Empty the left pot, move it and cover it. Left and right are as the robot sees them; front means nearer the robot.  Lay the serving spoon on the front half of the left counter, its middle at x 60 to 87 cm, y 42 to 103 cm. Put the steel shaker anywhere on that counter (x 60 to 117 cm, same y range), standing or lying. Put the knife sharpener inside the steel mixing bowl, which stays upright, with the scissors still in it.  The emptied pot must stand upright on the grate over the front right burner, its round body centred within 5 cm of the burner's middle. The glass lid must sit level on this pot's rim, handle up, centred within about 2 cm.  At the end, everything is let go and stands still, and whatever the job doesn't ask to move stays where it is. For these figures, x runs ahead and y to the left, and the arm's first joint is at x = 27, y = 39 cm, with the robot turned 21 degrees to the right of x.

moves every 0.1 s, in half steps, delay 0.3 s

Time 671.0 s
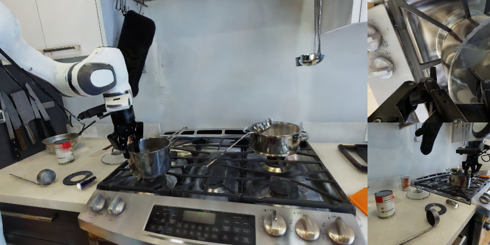C515 R449575428505600506557492582044e379470331

R497520496
R496514496
R496510496
R496508496
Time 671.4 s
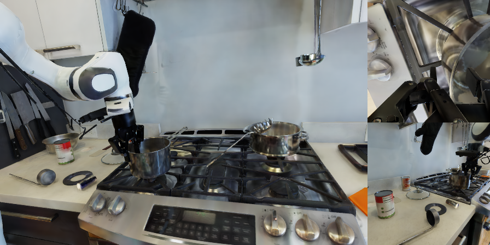C515 R449577429505600506557492582044e380470332

R496508496
R496508496
R496506496
R497504496
hold
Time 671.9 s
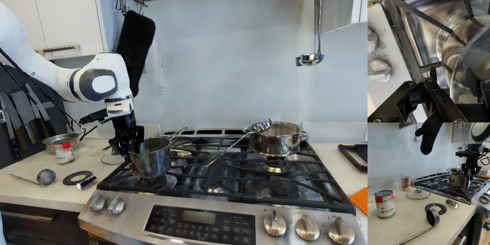C515 R449578429505600506557492582044e380470332

hold
hold
hold
hold
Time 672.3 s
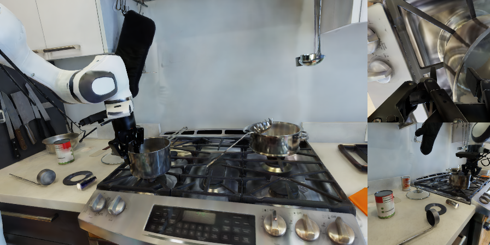C515 R449579428505600507557492582044e380470332

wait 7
R498500499500502500460
R498500499500502500460
R498500499500500500460
R500500500500500500469
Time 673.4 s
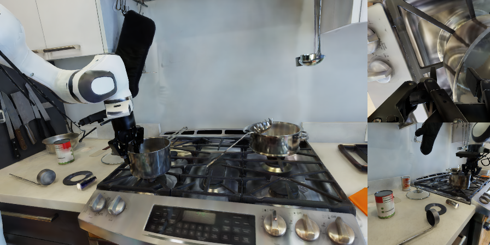C515 R449579428505600507557491581042e380470332

R500500500500500500479
R500500500500500500489
R500500500500500500495
R500500500500500500495
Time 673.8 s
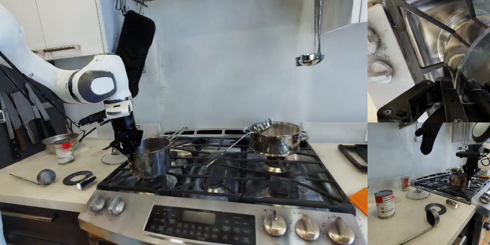C515 R449579428505600507558491581008e380470332

R500500500500500500495
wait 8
R507458499
R514416498500502500495
R539404493500508500495
R567398495503512499495
R593416493504516497495
R606440490504518497495
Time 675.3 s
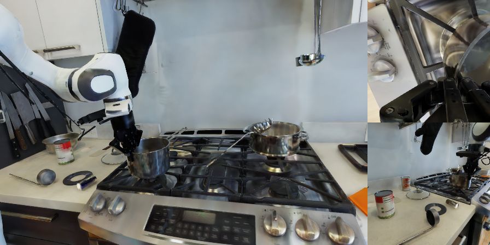C515 R449577427504600505558493581005e379470331

R613460489501518498495
R618472492500516500495
R622476494498516499495
R626476493499516497495
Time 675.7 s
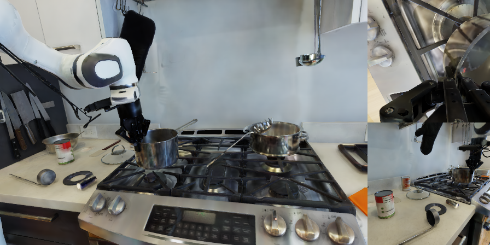C515 R458568424505600507565492576005e379470331

R628474494497516496495
R629474493497514496495
R629474493497514496495
R630474491497516496495
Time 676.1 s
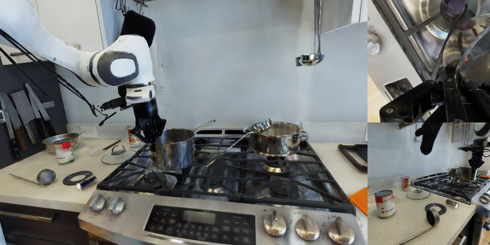C515 R473568421504600506573492568005e385470337

R630476491497516496495
R628476490497516496495
R628476490497516496495
R626476489497516496495
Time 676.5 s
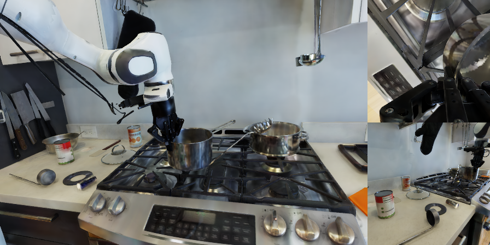C515 R487568418505600506579492561005e392470343

R626476489497518496495
R625476491498518499495
R625476491498520499495
R626478493498520499495
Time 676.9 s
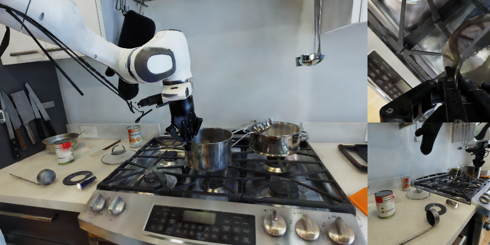C515 R502568415507600505584492554005e400471348

R626478493500520500495
R625480495500520500495
R625480495500520500495
R626480493499520497495
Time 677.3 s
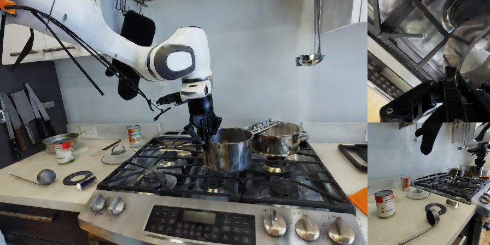C515 R516568412507600504589492546005e408473353

R626480493499520497495
R624480493499520497495
R624486493500520500495
R624490493500520500495
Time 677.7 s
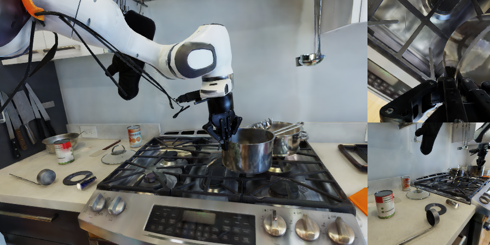C515 R530568409507600503593492537005e417478358

R597490499498514499495
R584506502499510497495
R569516505499508497495
R562522506499508497495
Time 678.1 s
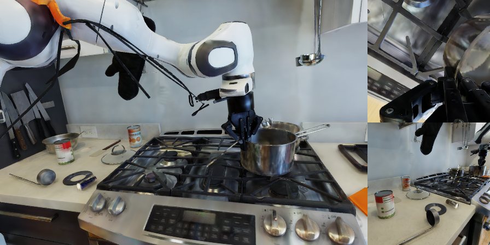C515 R544568406507600503596493528005e426483363

R552512503499506497495
R543510503
R536506504
R532506507
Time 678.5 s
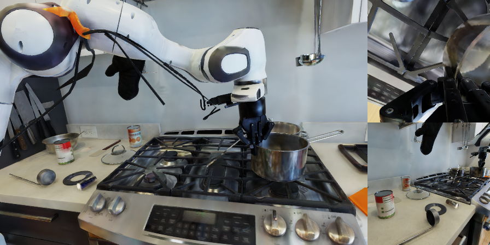C515 R549574406506600502597494525005e432488365

R532504507501502494495
R532504507501502494495
R532504507501500494495
R529508505
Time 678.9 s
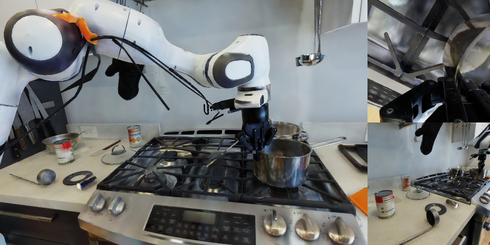C515 R550577406505600501597495524005e434490366

R527512504
R527510504
R525508504
R525508504
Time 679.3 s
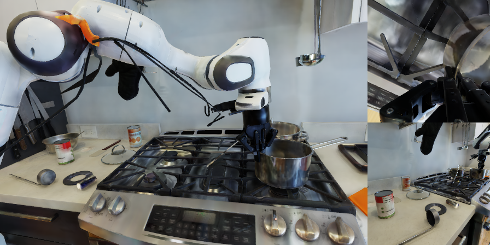C515 R551578406506600501597494524005e434490366

R525508504
R525508504
R524508501
R524508501
R523508498
R521508497
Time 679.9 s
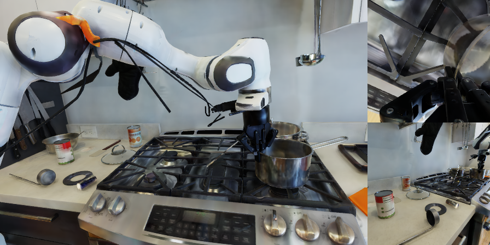C515 R552578407506600502597493523005e435490367

R520506496
R519506494
R519506494
R520506492
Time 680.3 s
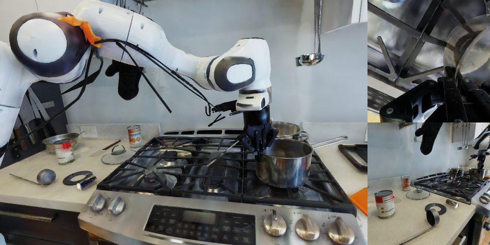C515 R552578407506600502597493523005e435491367

R518506491
R518506491
R519506489
R519506489
R519506489
R519506489497500496540
R519506489497500496540
R516506490497500496540
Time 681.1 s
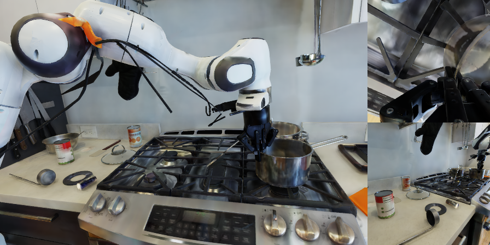C515 R552578408507600503597493523005e435491367

R505506494498500499533
R488504501498498504524
R481502502500498504514
R480498504500498504505
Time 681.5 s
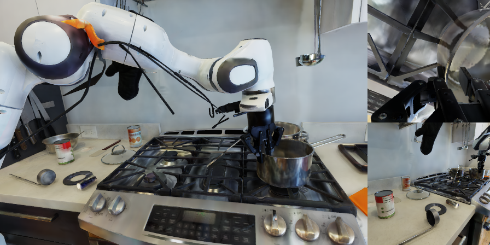C515 R556579406510600502597490522030e436492367

R481498502
R482498500
R483498498
R486496497
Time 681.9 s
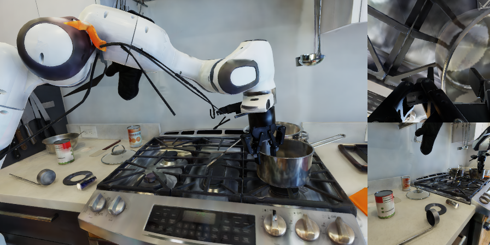C515 R557579407510600502597490523050e437493368

R487496498
R492496498
R492498498
R494500499
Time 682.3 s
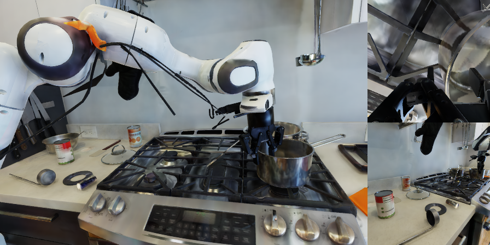C515 R555579407508600501597492523050e437493368

R496502498
hold
hold
hold
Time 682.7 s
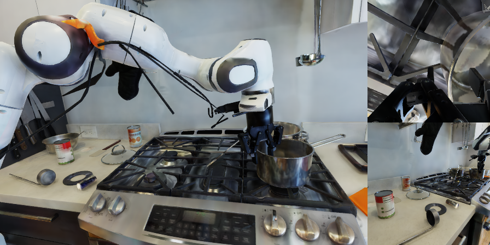C515 R554579407508600502597492523050e436492368

hold
hold
hold
hold
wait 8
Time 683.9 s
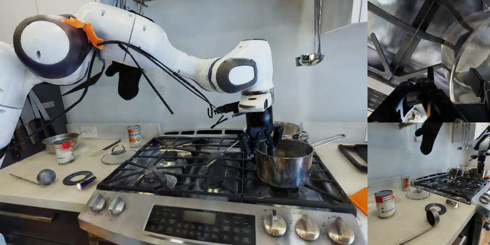C515 R554579406508600502597492523050e436492367

R496456500
R492412498
R474386503497494501500
R453376505495490502500
R431410513490482502500
R414448520487476500500
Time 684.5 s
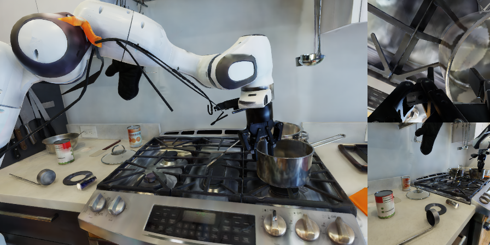C515 R554574407509600503597491523050e435490367

R403486525484472501500
R395508523484470501500
R395516522485470499500
R399514519486470497500
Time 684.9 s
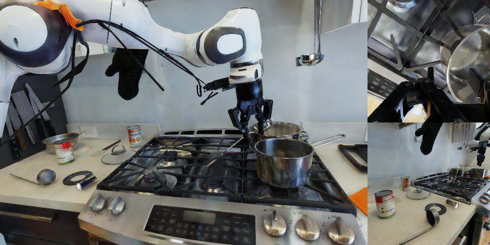C515 R545559412509600503594490534050e427484364

R400512517487470496500
R400508517487470494500
R402508518490470493500
R402506518490470493500
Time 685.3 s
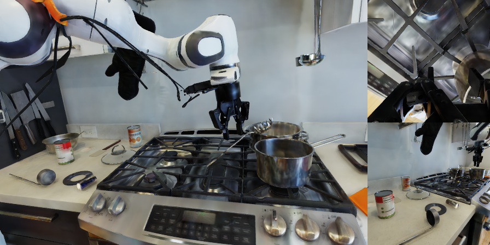C515 R533561417509600499588493547050e420480363

R404506517490468493500
R406506518488468492500
R409508517488468492500
R409508517489470490500
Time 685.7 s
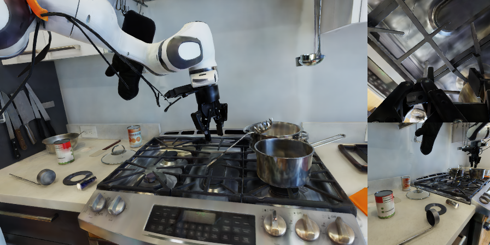C515 R517563424511599496578494562050e411476359

R411508518491470491500
R412506519492470489500
R415506518492470489500
R415504518492470489500
